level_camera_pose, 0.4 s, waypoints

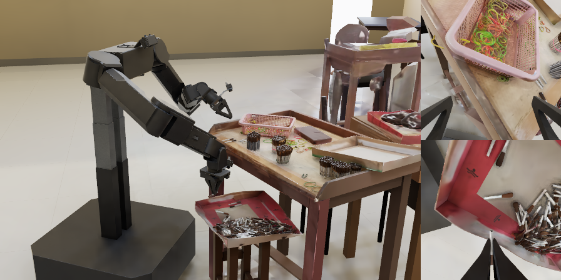R 17 819 1666, -1 100 1, 79 1 -62, 2. L 85 630 2046, 72 63 -30, -5 -37 -93, 99. Camera 695, 0 34 94, 100 0 0
R504705667499600501579501438002 L521658762572563470495463407099

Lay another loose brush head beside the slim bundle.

R502693674500600500598500480000
